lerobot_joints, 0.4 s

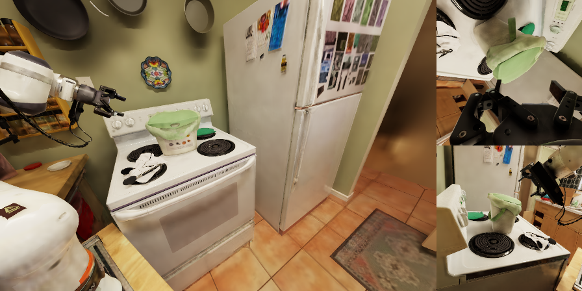R joints 18 -22 40 -127 -50 119 148, 399 369 309, 81 -23 -53, 57 50 66, 88. Camera 83 -403 392, 73 54 -43, 56 -82 -9
{"j1.pos": 18.3, "j2.pos": -22.1, "j3.pos": 39.8, "j4.pos": -127.4, "j5.pos": -50.3, "j6.pos": 118.7, "j7.pos": 147.9, "grip.pos": 100}

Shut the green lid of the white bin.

{"j1.pos": 18.2, "j2.pos": -23.9, "j3.pos": 39.9, "j4.pos": -127.6, "j5.pos": -49.1, "j6.pos": 117.8, "j7.pos": 146.1, "grip.pos": 100}
